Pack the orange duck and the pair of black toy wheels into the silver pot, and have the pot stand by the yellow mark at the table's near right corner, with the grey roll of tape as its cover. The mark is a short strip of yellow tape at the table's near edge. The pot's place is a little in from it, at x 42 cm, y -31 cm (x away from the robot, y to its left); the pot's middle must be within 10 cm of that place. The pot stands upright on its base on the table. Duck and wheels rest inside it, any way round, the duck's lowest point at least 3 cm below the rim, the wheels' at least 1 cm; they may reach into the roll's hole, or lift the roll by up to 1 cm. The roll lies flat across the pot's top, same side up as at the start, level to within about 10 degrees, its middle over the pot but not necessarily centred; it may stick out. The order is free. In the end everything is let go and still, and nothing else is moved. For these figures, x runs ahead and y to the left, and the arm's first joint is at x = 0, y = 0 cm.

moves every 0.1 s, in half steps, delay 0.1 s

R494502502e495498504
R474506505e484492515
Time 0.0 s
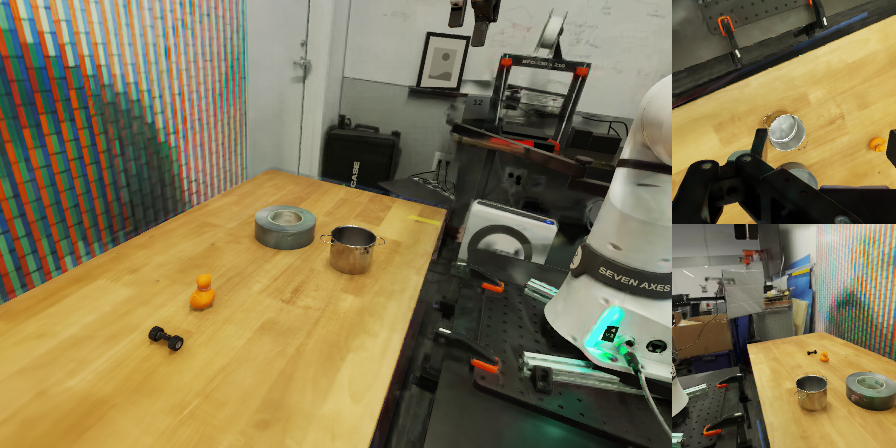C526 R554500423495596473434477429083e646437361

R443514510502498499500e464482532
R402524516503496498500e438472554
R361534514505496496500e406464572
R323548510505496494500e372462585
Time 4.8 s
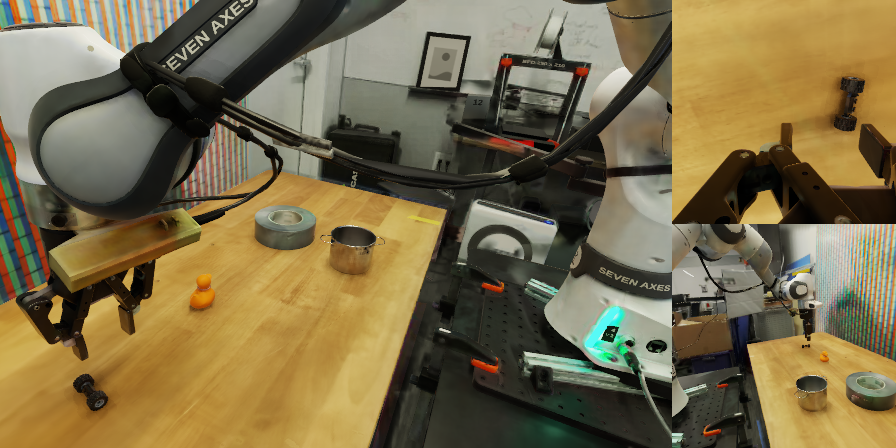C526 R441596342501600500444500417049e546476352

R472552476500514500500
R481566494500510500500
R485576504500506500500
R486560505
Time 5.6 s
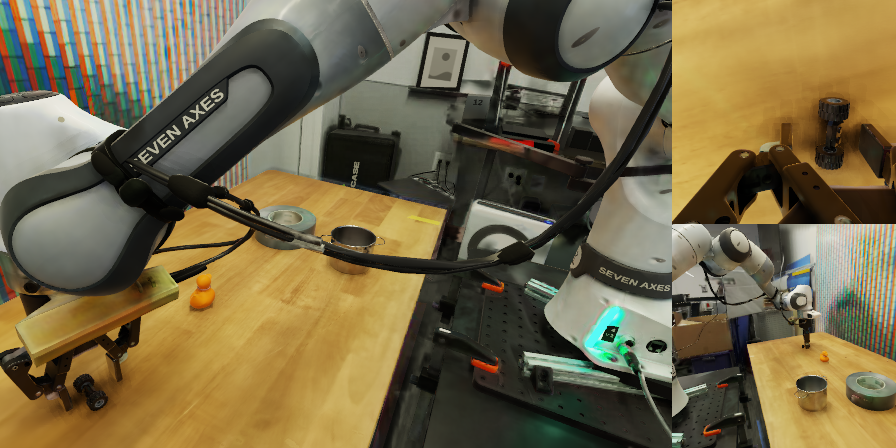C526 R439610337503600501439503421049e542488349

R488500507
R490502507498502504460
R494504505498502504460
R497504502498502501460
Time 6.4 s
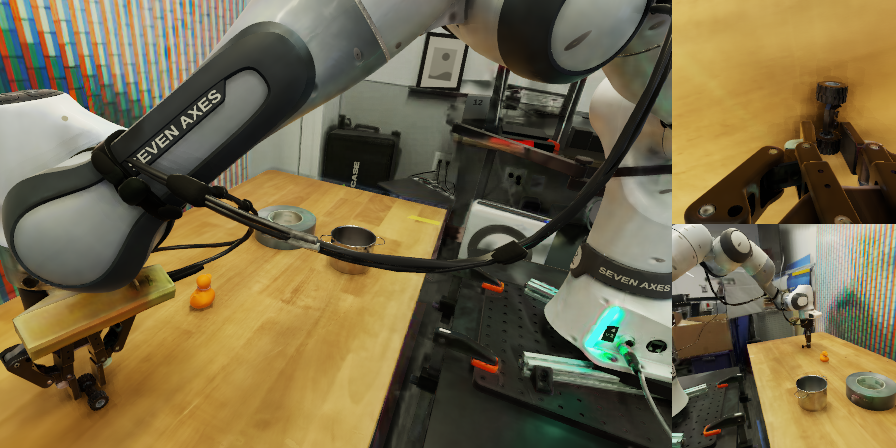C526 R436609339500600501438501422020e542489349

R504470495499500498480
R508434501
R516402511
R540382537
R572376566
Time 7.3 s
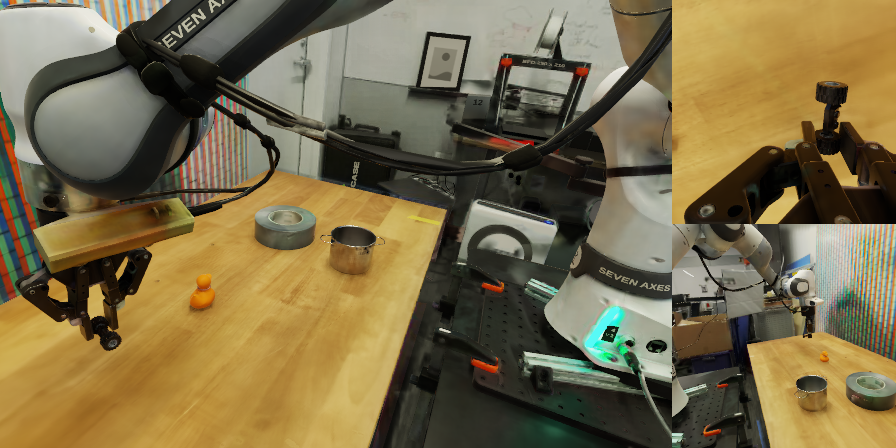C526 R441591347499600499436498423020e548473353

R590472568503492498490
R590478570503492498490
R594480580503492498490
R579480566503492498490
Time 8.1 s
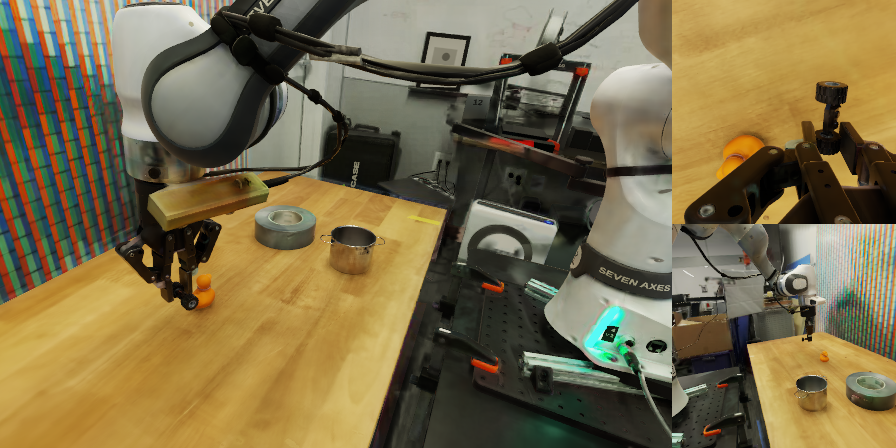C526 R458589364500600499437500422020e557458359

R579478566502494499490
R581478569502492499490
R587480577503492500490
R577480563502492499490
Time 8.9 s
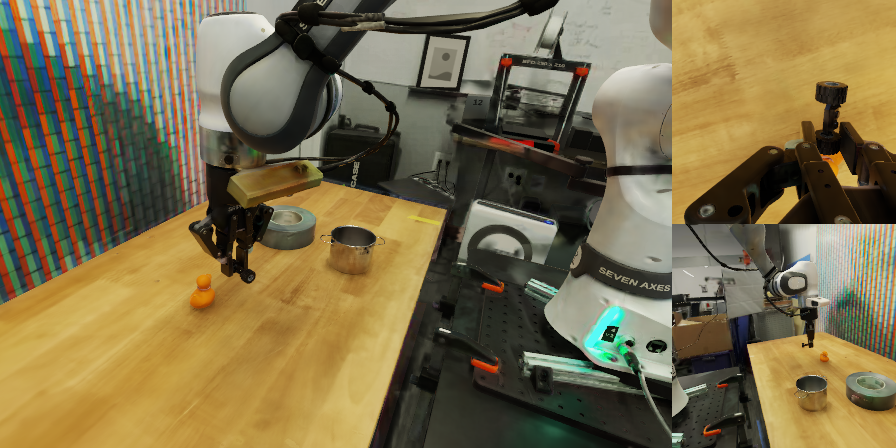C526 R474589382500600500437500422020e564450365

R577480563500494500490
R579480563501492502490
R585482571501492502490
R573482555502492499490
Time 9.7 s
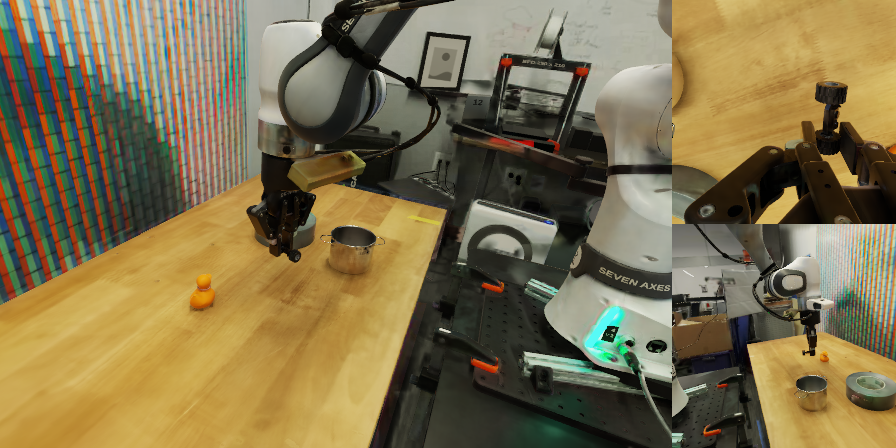C526 R490588400500600500438500422020e571444372

R573482555500494500490
R575482557500492500490
R583484565500492500490
R571484552500492500490
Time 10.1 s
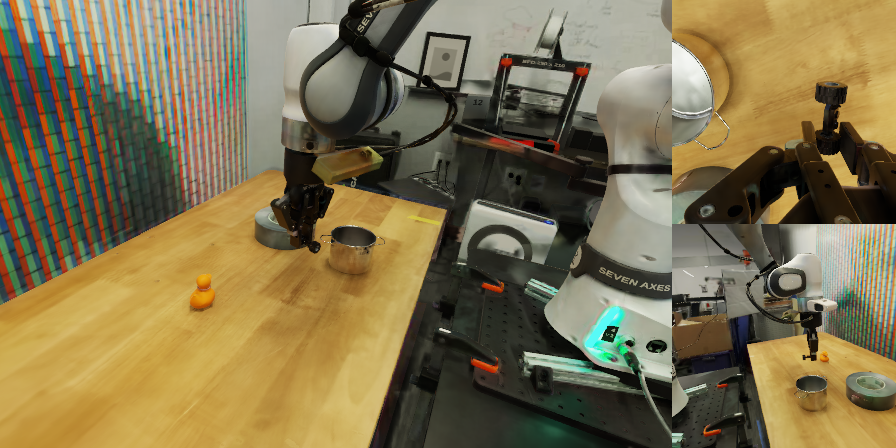C526 R497588408501600501438501422020e574442375

R573482555498492501490
R573482555498492501490
R577484560498492501490
R569484549498494501490
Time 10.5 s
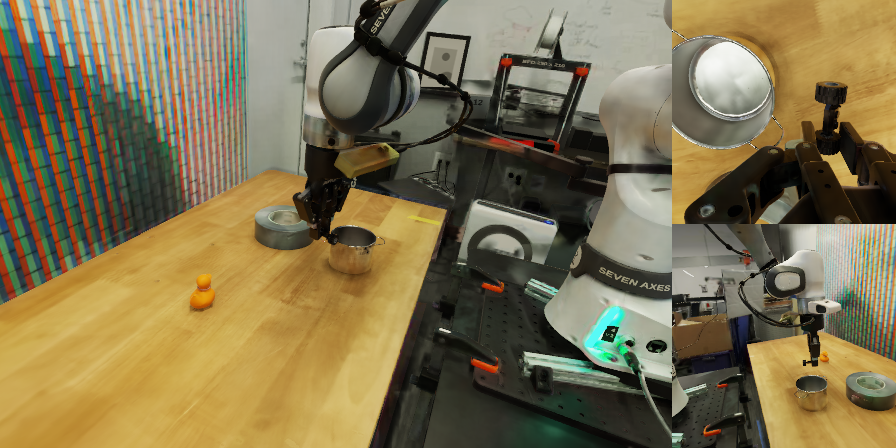C526 R505588417501600501438501421020e577441378

R562484543498494501490
R555484534500492503490
R551484529500492503490
R549486526500492500490
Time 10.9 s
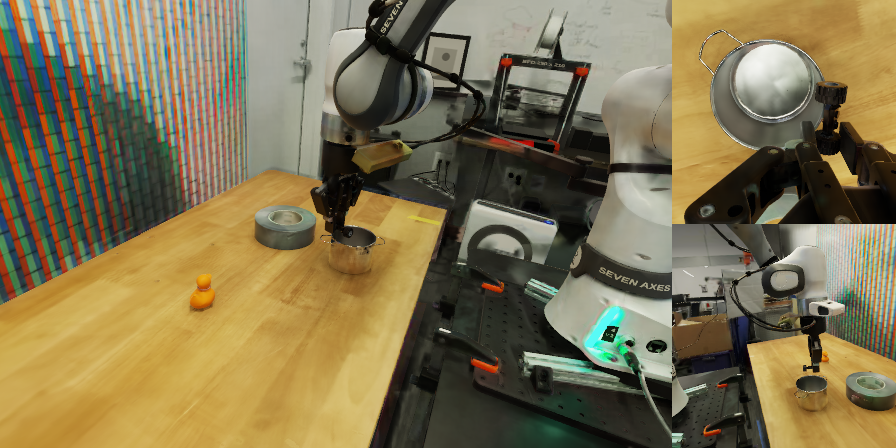C526 R512588425501600500438501422020e579440381

R544486522500494500490
R539486519498494501490
R535486514498494501490
R534486515498492501490
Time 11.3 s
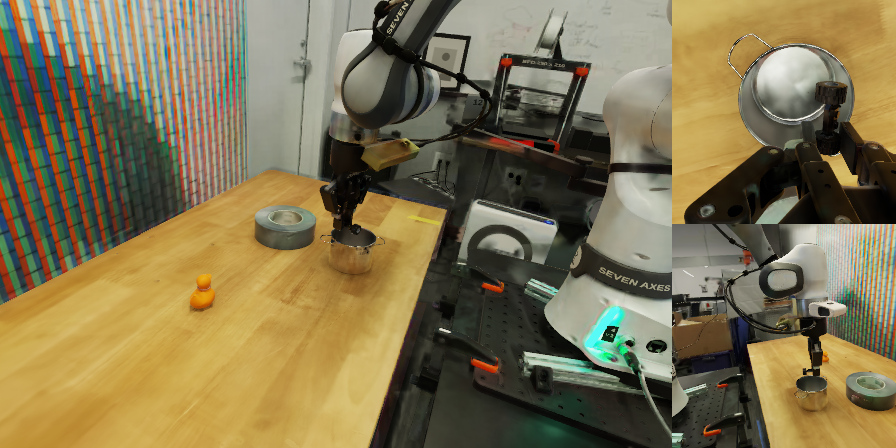C526 R516588428501600501438501422020e581439382

R532486513498492501490
R532486513500494503490
R529488509500494503490
R525488504498494501490
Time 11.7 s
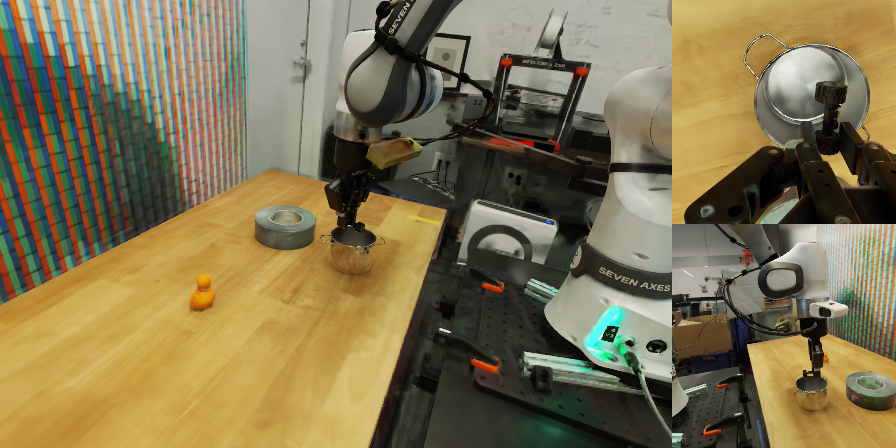C526 R518588431501600501438501421020e581439383

R522488499498494501490
R520486497498494501490
R520486497498494501490
R520486497498494501490
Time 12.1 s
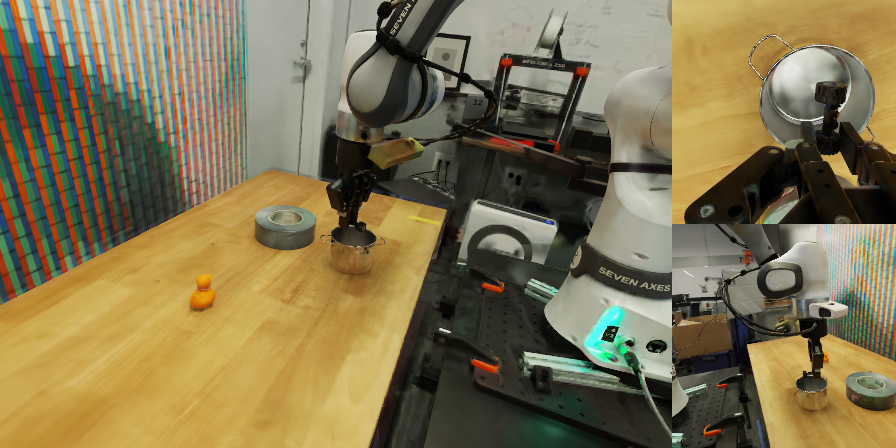C526 R518588431501600501438501421020e582439383

R518488497
R513490498
R508494497
hold
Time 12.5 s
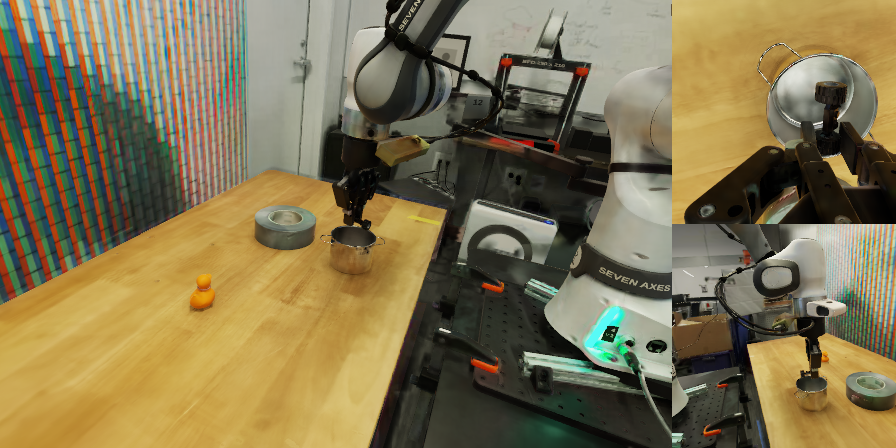C526 R521586431500600500440500420020e585437383

hold
R497504500
R497504502
R497504502
R497504502
R497504502
R497504502
R497504502
R497504502
R496522505
R494538509
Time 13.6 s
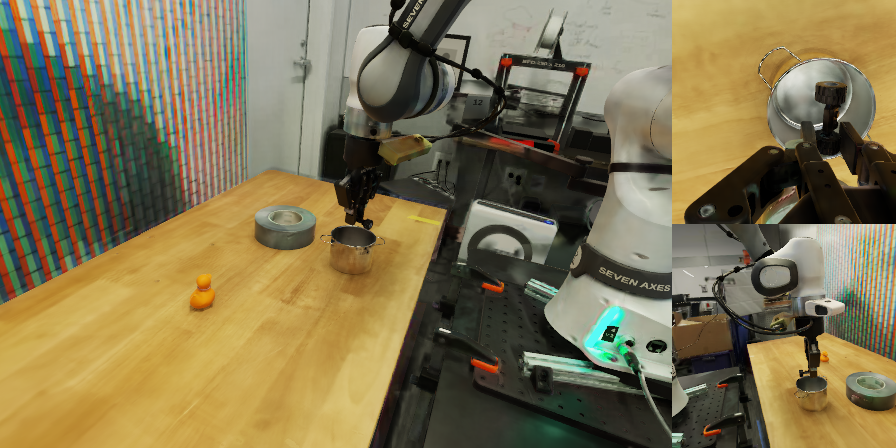C526 R521586431500600500441500420020e585437383

R492554509
R492564509
R493568510
R493568510
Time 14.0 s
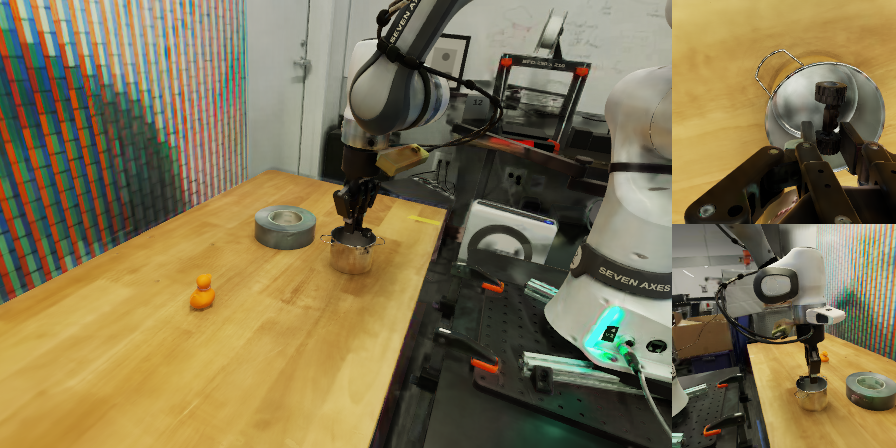C526 R521592431501600500441500419020e580440383

R493564510
R493562510
R494546509
R498528507
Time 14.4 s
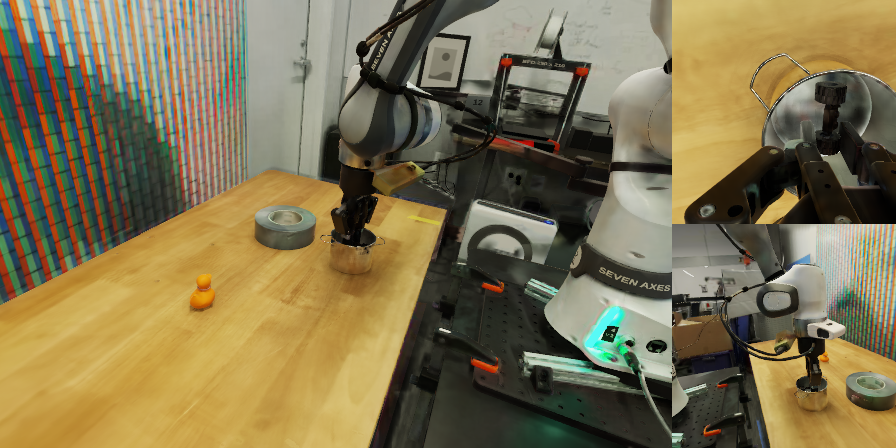C526 R521601431502600500441501419020e572444384

R496514505
R494504505
R494500505499502506514
R494500505499502506506
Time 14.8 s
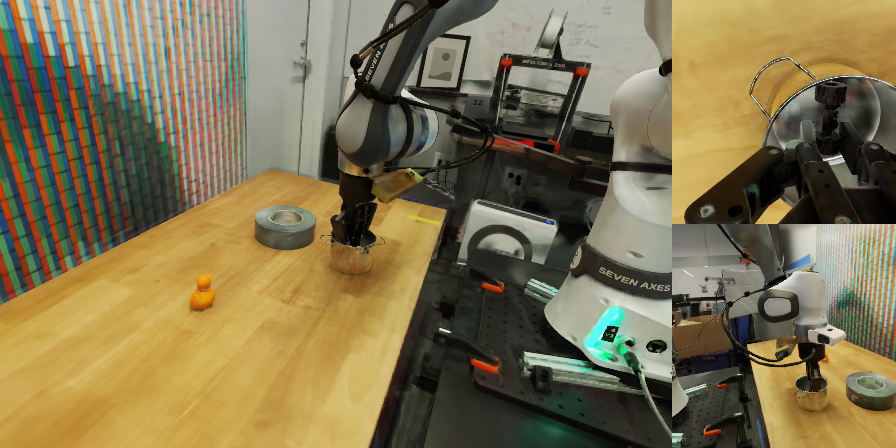C526 R522603431502600500441502419020e569446385

R497470502501502504506
R502440499
R498412491
R499390478498504501500
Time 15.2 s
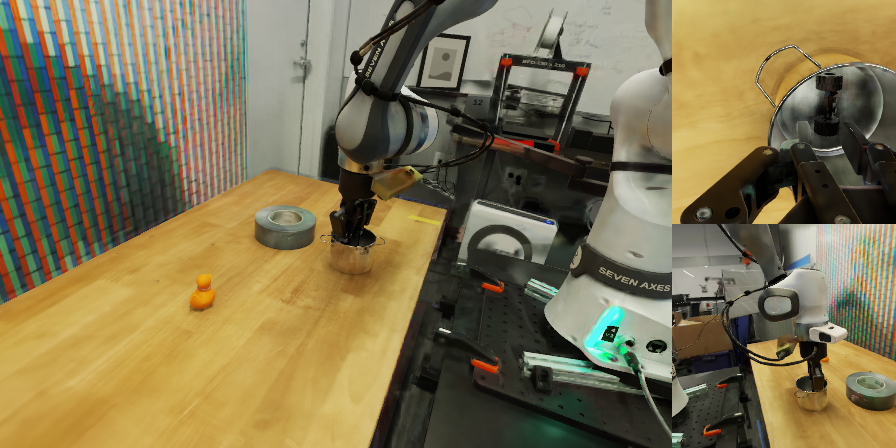C526 R520601433501600502442502419026e571445385

R483402450496520501500
R466422431493534500500
R475454436494530499500
R465478436495534496527
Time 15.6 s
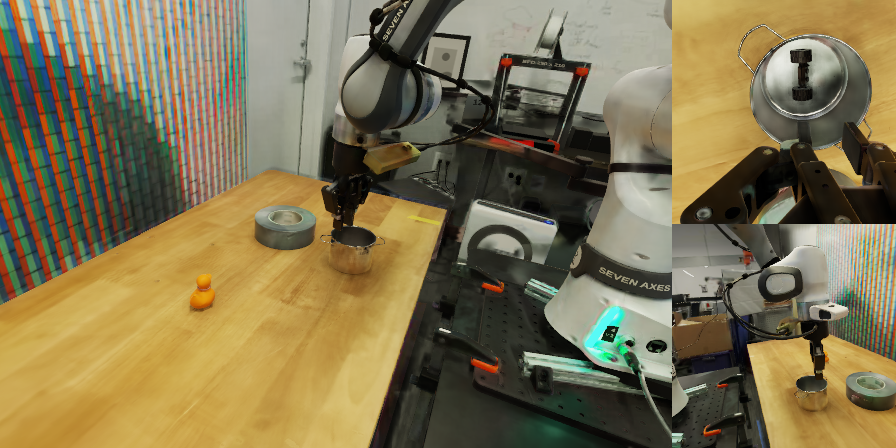C526 R515588430498600502435500424026e579440382

R455492443496540495527
R459496455498536494524
R448500454498540494515
R439506451498544494506
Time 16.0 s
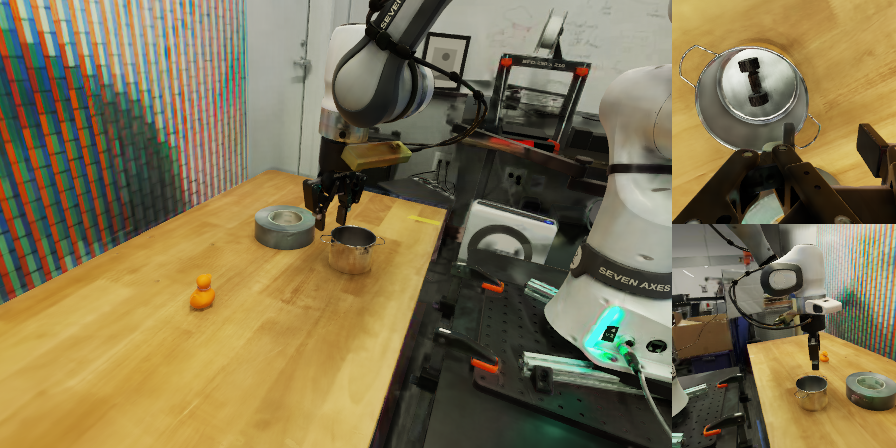C526 R508586422498600501424499435049e580439379

R447508459498538494500
R440510453498540494500
R435512449498544494500
R445510456498540494500
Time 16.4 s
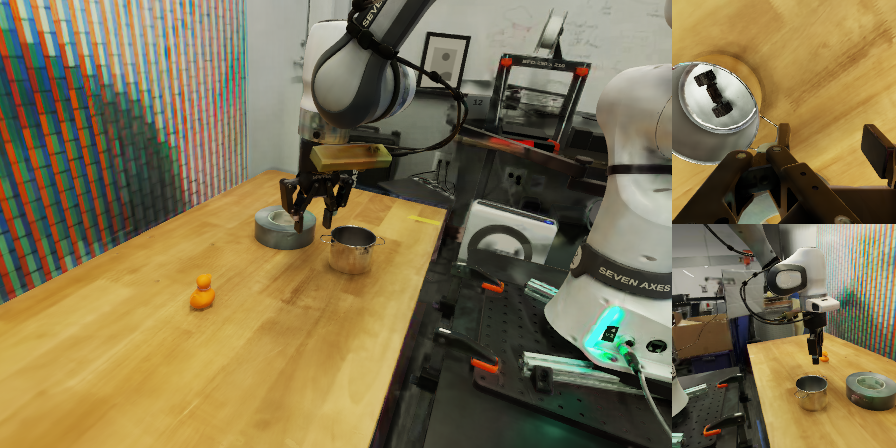C526 R500586416498600501414499449052e576441376

R437510452498542494500
R433510450498546494500
R443510457498540494500
R437510452499542496500
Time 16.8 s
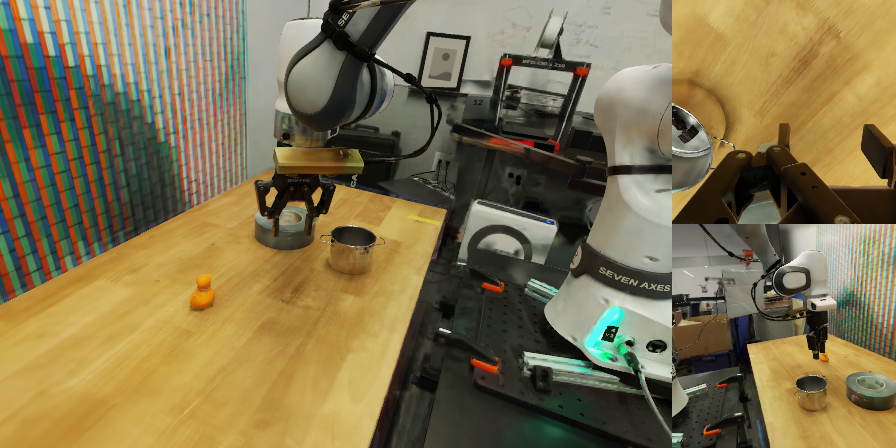C526 R490587410498600500406498467052e571444372

R435512449499544496500
R445510456498538494500
R439510451498542494500
R433510450498546494500
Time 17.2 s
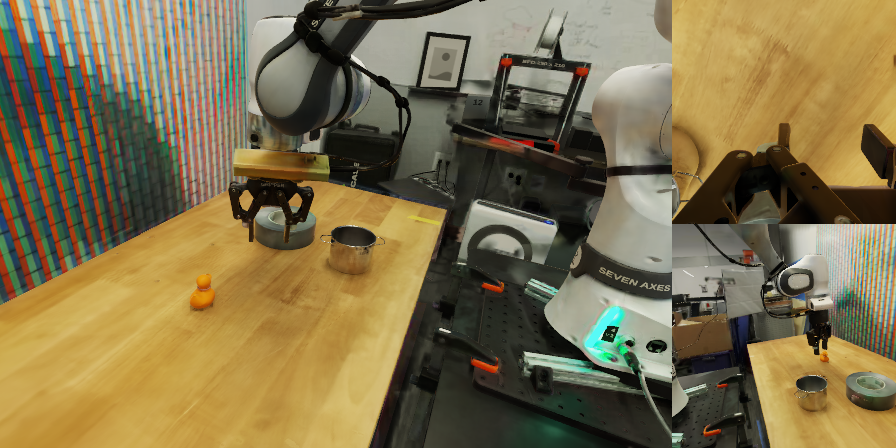C526 R481588403498600500401498484052e566448368

R443508457498540494500
R439510455501540494500
R442510456501540494500
R445508459501540494500
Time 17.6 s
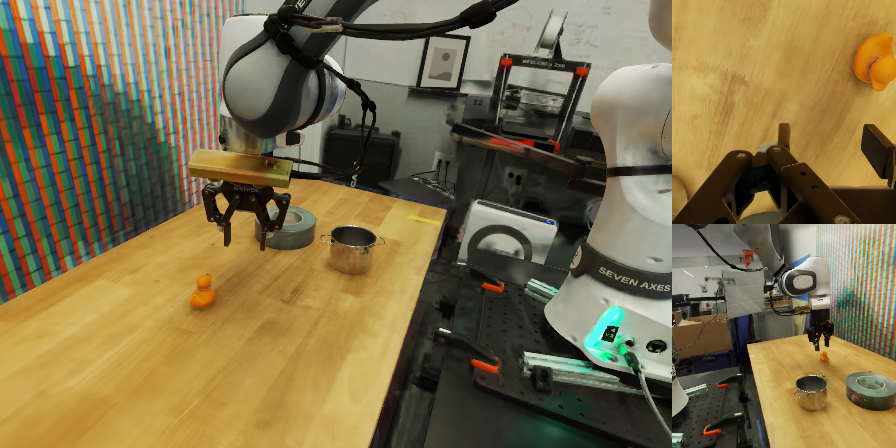C526 R472588397498600500400498502052e562452364

R450508463501532494500
R457506469501526494500
R465506476500520493500
R474504482500518493500
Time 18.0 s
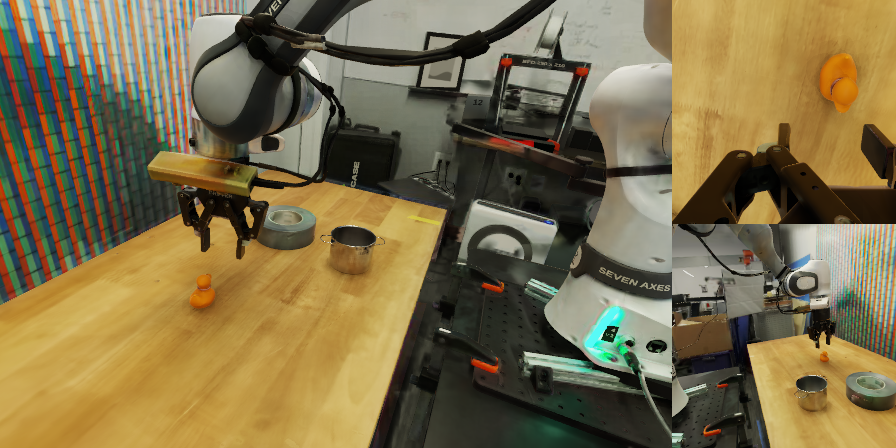C526 R464589392498600500401498515052e558456361

R479502486501514494500
R484502485499514496500
R485502484499512496500
R487502482499512496500
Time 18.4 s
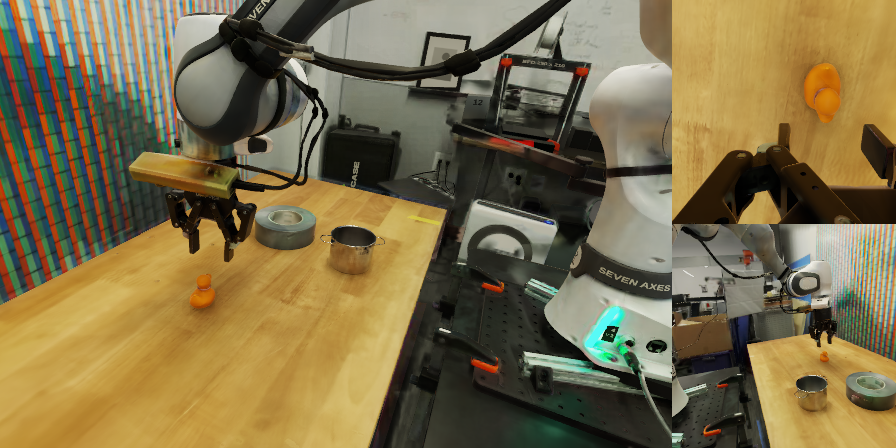C526 R461589390498600500402498520052e556459360

R487502482501512494500
R494502485501510494500
R499500488501508494500
R501500492501508494500
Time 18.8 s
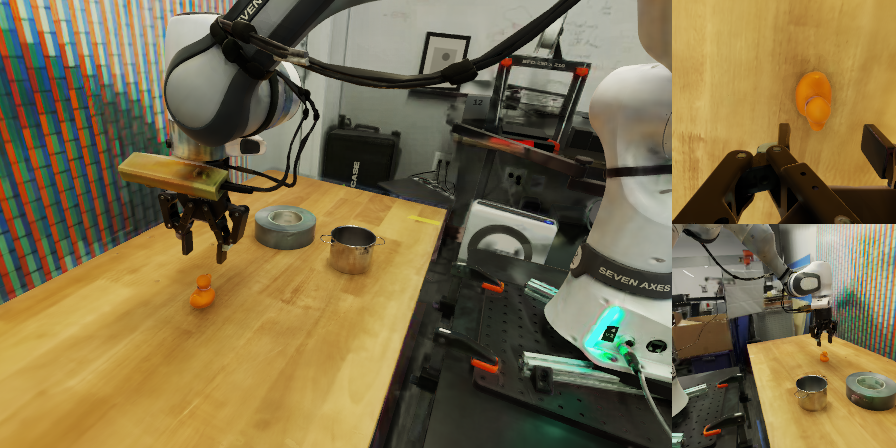C526 R458590388498600500402498522052e555460360

R505500494501508494500
R505498494501506494500
R506498495501506494500
R504498495499504496500
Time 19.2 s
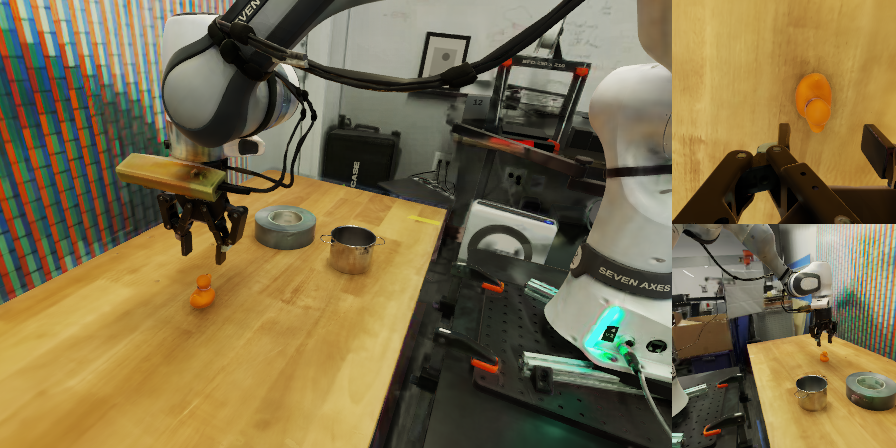C526 R458590388499600500403499523052e555460359

R502500496
hold
hold
hold
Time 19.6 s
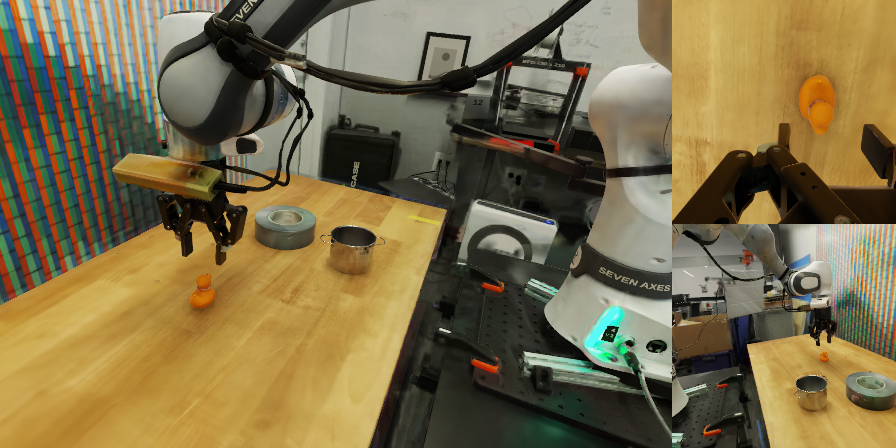C526 R459590387500600500403500525052e555461358

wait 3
R496514501
R492528499
R492544499500496500500
R490556500
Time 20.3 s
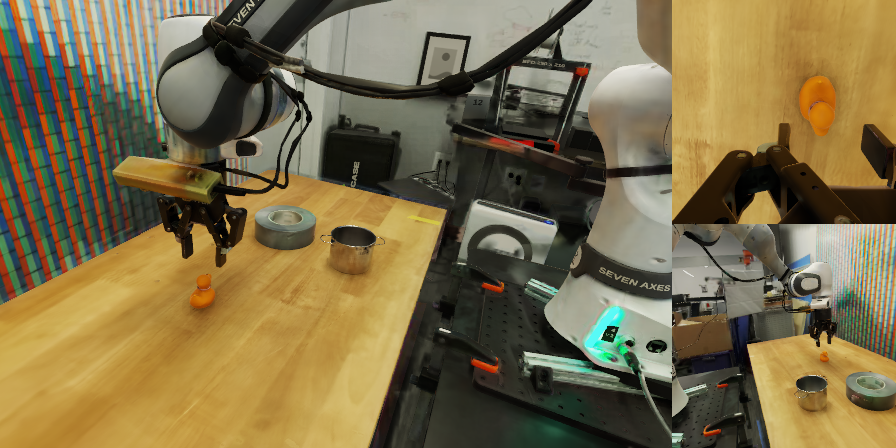C526 R459591387501600500403501525052e554462358

R491562502
R488564504500494503500
R488550507499494506500
R485534506499496506500
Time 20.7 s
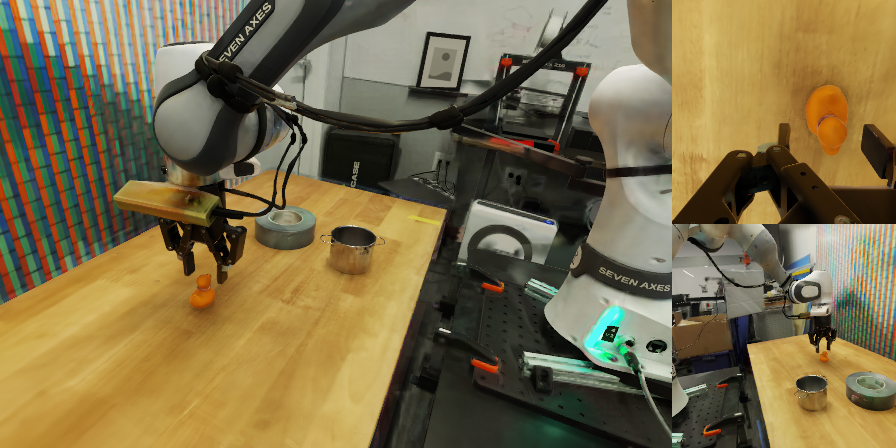C526 R459599387503600501403503525052e551466357

R486518505499496506500
R485506504498496507500
R487502502498496507500
R490502503498496507500
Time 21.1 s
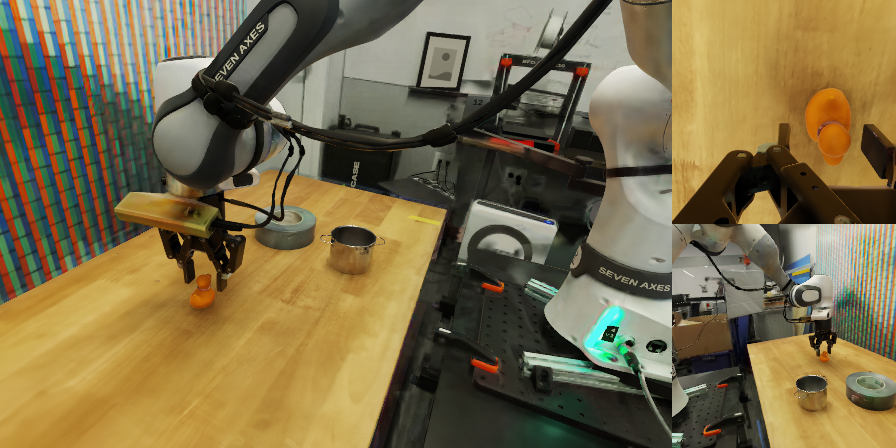C526 R459602387503600501403503526052e549469357

R490502503499494506460
R494502502498496504460
R497502502500496503460
R500500500498498501460
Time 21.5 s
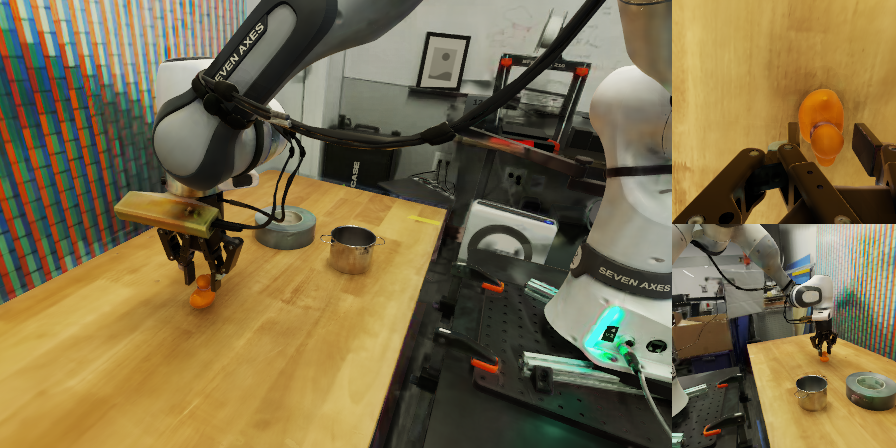C526 R458603388501600500403501524035e549469358

R502498499500498500469
R503498498500500500477
R503482498500500500477
R503464498500500500477
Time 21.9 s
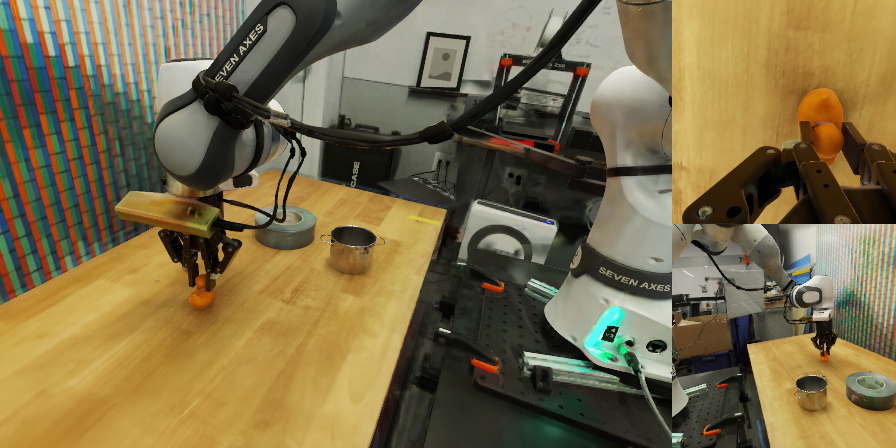C526 R457603388501600500403500523023e549469358

R511430502500498500490
R519400506500494500490
R547390520500478497490
R576390528501462494490
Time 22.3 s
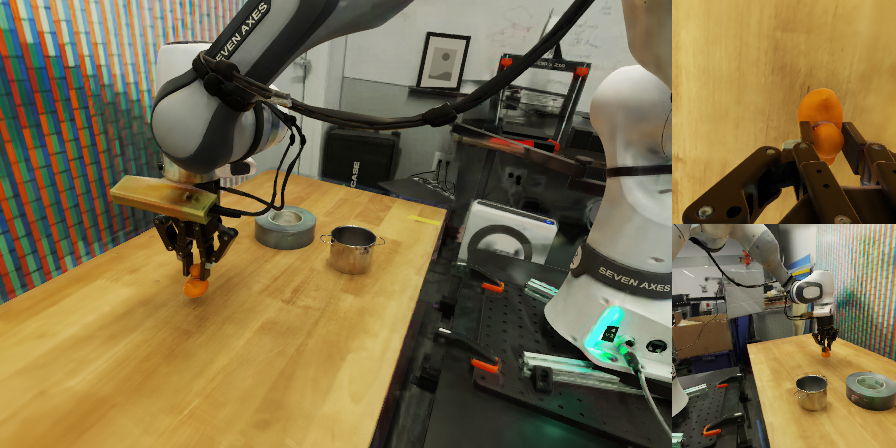C526 R455596388498600500402498521023e551465359

R600410538501454492490
R614430540501450492490
R601452529501462492490
R603466531500460493490
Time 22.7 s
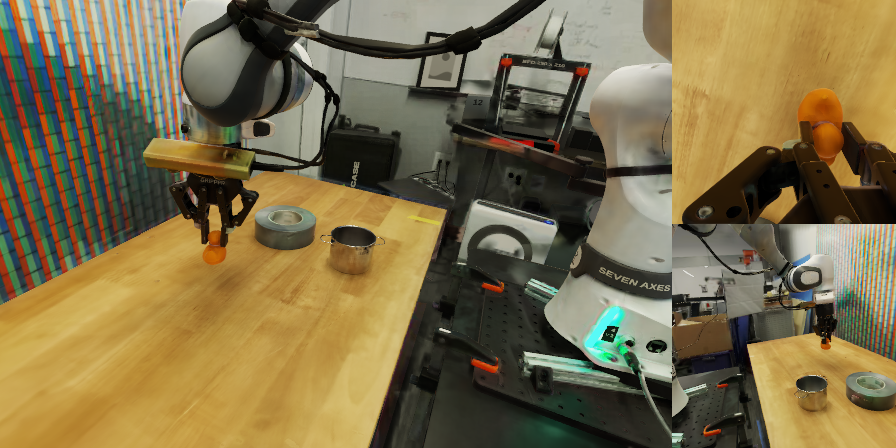C526 R463584394498600500400498500023e559455363

R603472535501458494490
R587480533502464496490
R591482539502462499490
R594482542502458499490
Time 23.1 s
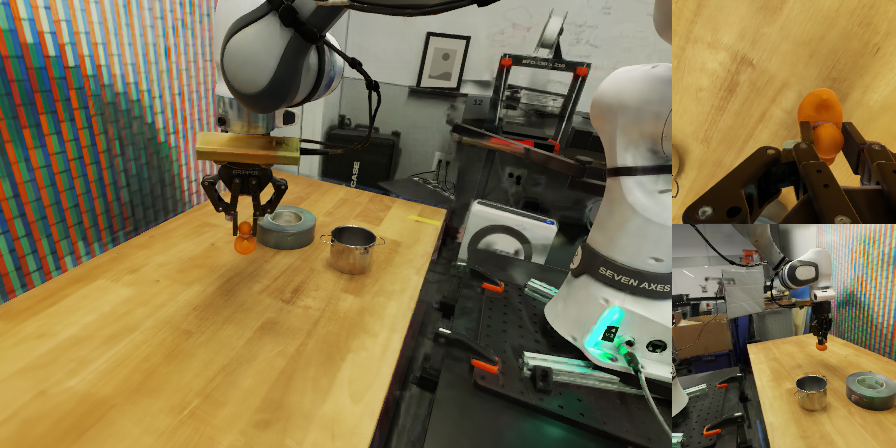C526 R474581399500600500402500481023e565449366

R582484536502464499490
R589486539502462499490
R593486541500460500490
R581488535500466500490
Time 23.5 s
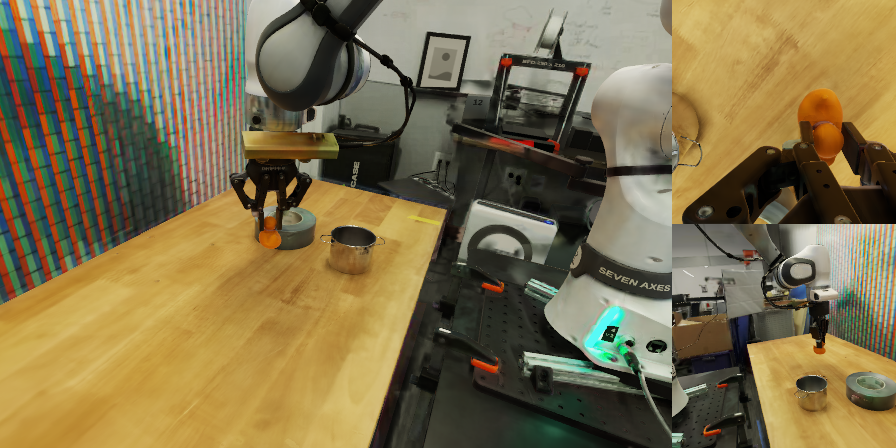C526 R484581405500600500407500463023e571444370

R586488538500462500490
R591488542502458499490
R578488534502464499490
R585488537500462500490
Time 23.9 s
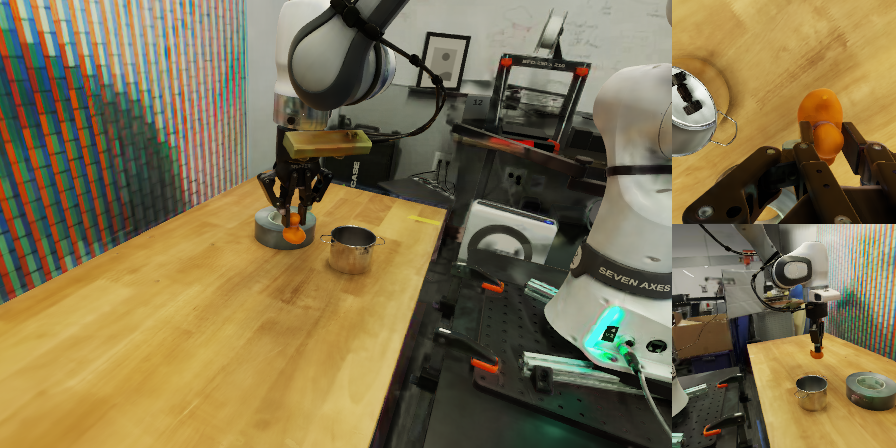C526 R494581411500600500416500446023e576441374

R589488539500460500490
R577490533500466500490
R581490535500464500490
R579490533500464500490
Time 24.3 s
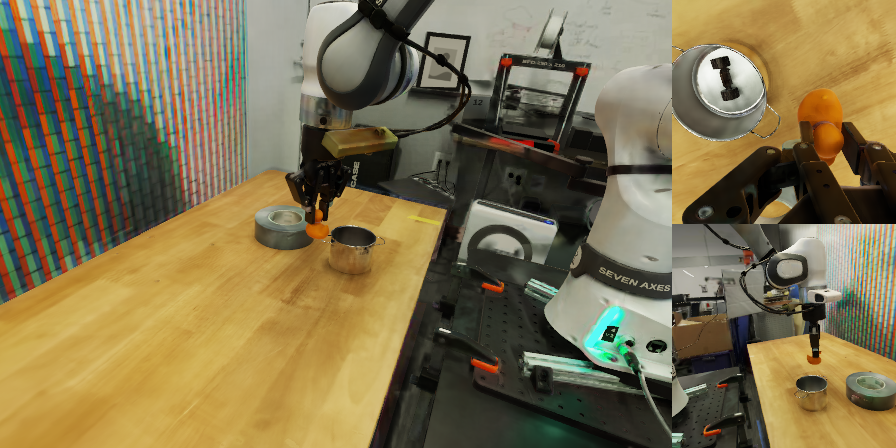C526 R503580417501600500427500431023e582438377

R577490533501464502490
R570490530501472502490
R561490522500478500490
R552490516500484500490
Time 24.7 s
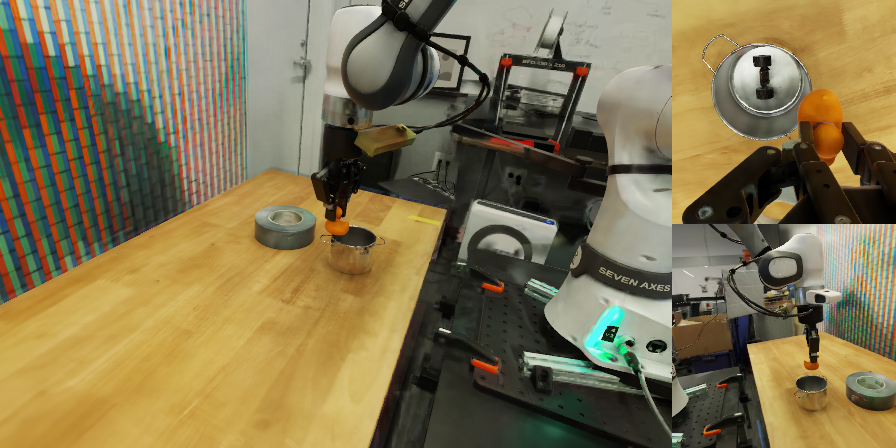C526 R512580422500600500439501421023e587436380

R542492513500488500490
R537492513500490500490
R534494512500492500490
R531494512501492502490
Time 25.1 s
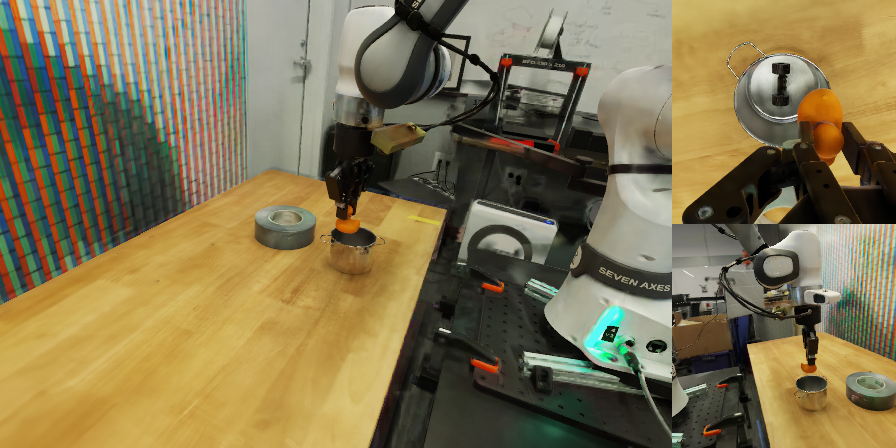C526 R516580424501600500444500417023e590435381

R531494512501492502490
R531494512501494502490
R526492508
R521492504
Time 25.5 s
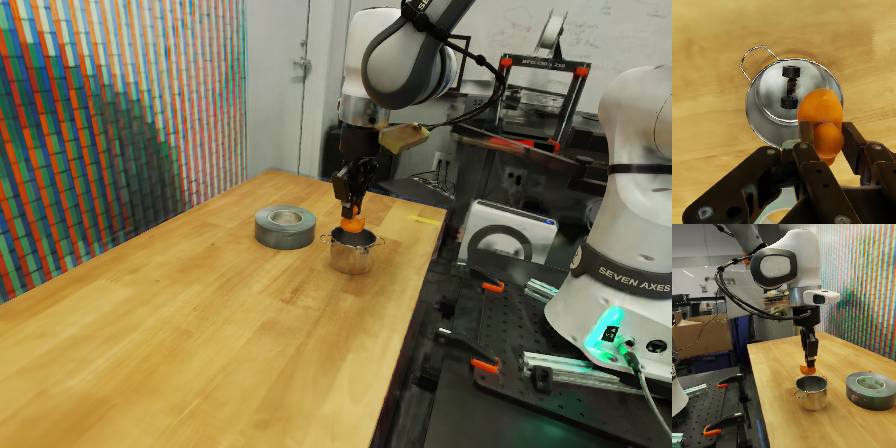C526 R519580426500600500447500415023e591435382

R517492502
R516494501
R514494502
R513496500
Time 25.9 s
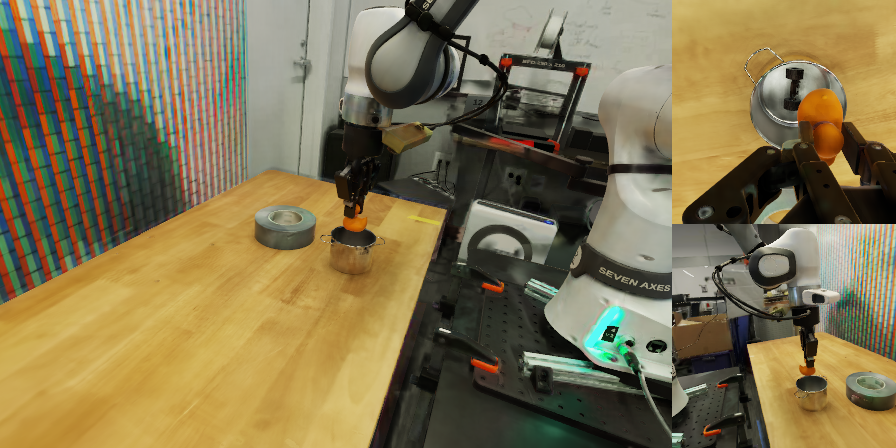C526 R520580426500600500448500415023e593434382

R507496500
R503498498
hold
R498500497
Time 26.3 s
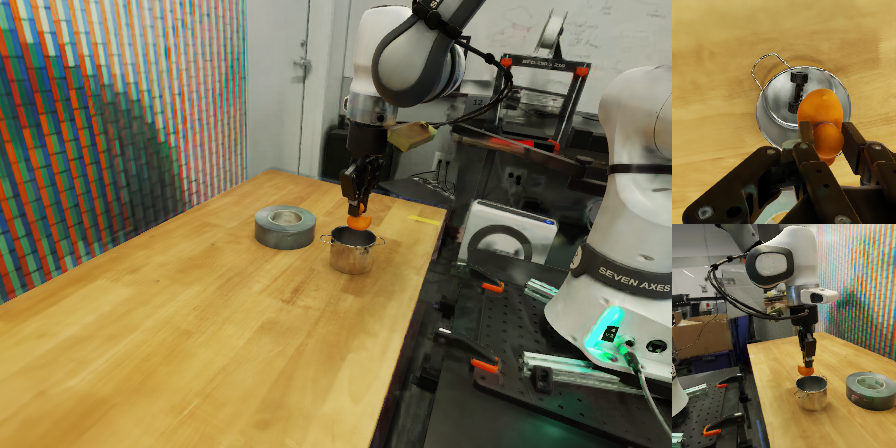C526 R522579426500600500448500415023e595434383

R496502498
R496502498
hold
hold
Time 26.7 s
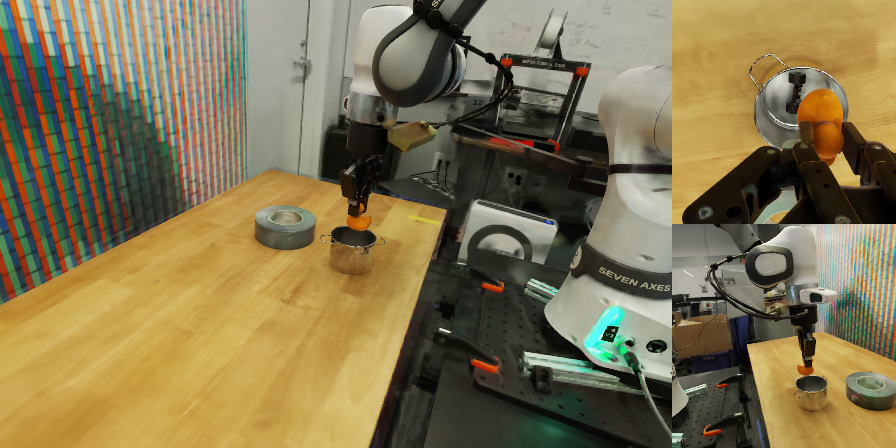C526 R521579426499600500448500415023e595434383

hold
R500502503
R500502503
R492520506
R483538508
R485556506
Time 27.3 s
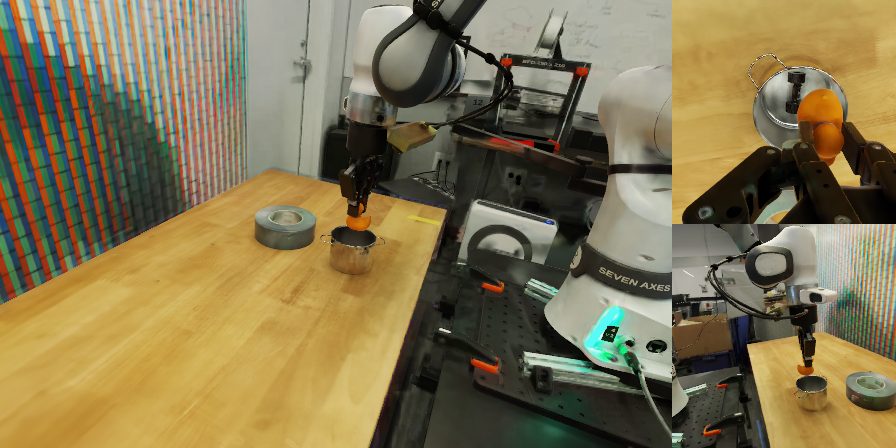C526 R521579426499600500447500415023e594434383

R486568505
R488574507
R490576510
R491576512
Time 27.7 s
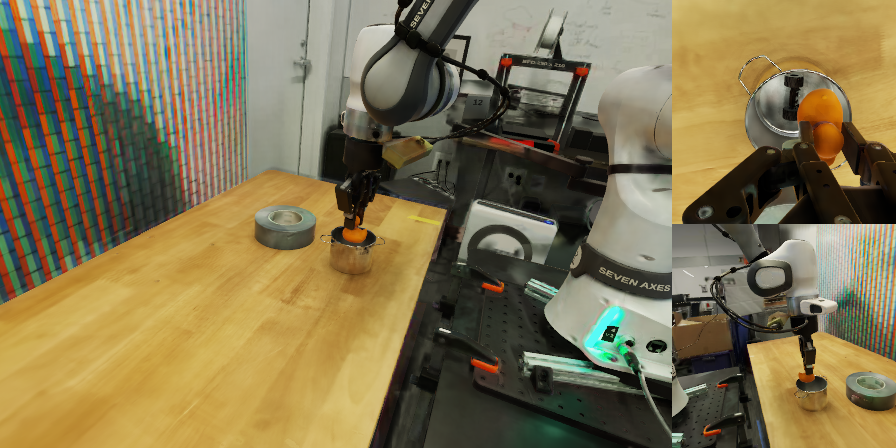C526 R520587425499600501446500416023e586437381

R492576513
R496556511
R497538510
R496522508
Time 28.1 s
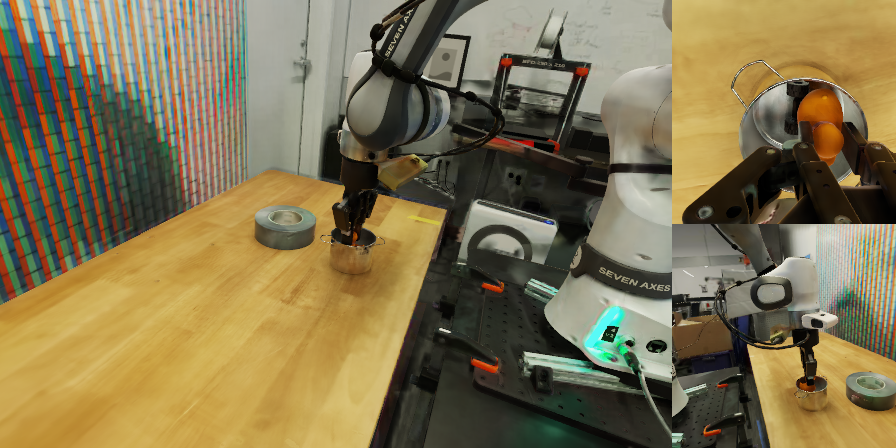C526 R521595426500600502446501416023e577441380

R494512505
R492508503496496501514
R494506502496498501506
R497478502496498501506
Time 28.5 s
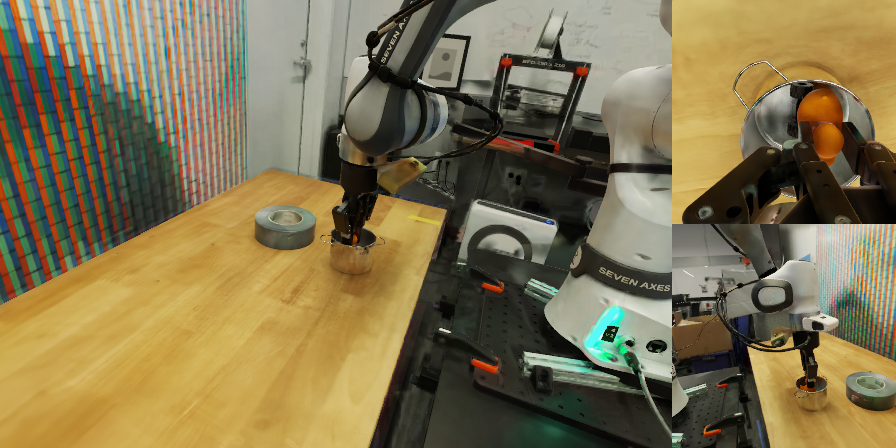C526 R521596426500600502447502415026e576442380

R502452503
R512436513497496500500
R522426519496496498500
R529444523494496499500
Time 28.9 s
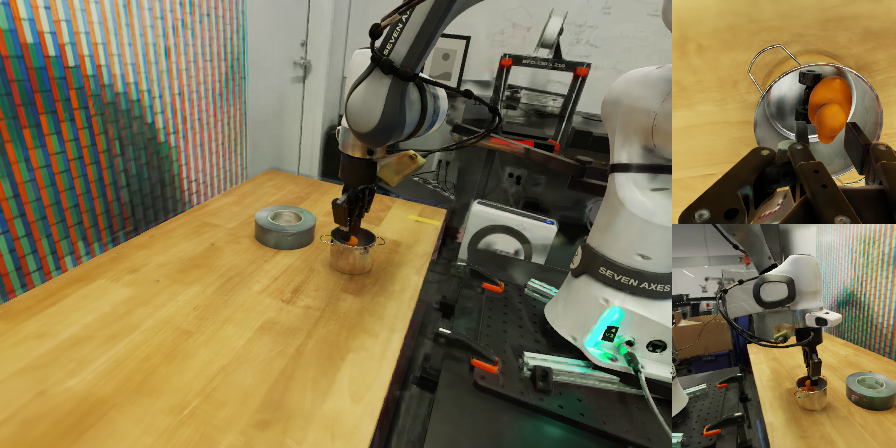C526 R520592430500600503448502414029e578440381

R534464522494496499500
R536484518494496499500
R535496514495494496500
R533498511495494496500
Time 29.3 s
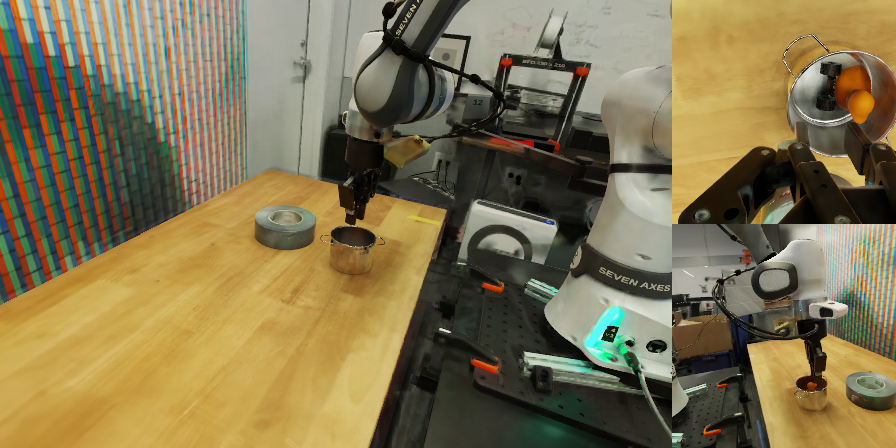C526 R522587435499600503449501414029e583438383

R529498509495494496500
R526498508495494496500
R523500508495494496500
R523500508495494496500
